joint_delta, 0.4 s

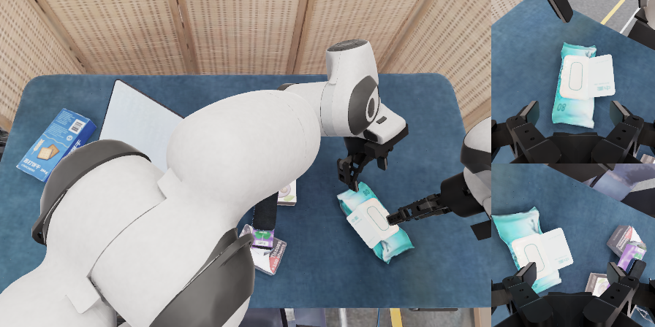R joints -27 -15 2 -149 22 112 78, 326 -322 195, -16 45 -88, -30 83 47, 85. L joints -38 34 -2 -93 -38 116 74, 429 -271 151, -43 -38 -82, -66 76 -1, 85. Camera 152 1 841, 39 3 -92, 8 -100 0

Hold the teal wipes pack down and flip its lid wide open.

R500502500498501503498501 L504477500482506487489501
